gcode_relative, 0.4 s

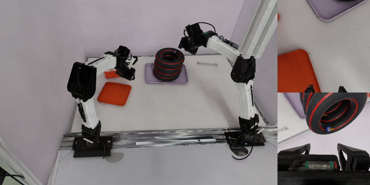R 508 -145 247, 72 14 -68, 17 91 37, 64. L 344 193 161, 39 -36 -85, -59 -81 7, 27. Camera -560 187 939, 71 -3 -71, -4 -100 0

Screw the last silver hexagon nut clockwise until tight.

T1 G91 G1 X0.7 Y0.6 Z-1.0 A-0.2 B0.0 C-0.3 S63.7
T2 G91 G1 X0.0 Y0.0 Z0.0 A0.0 B0.0 C0.0 S27.8
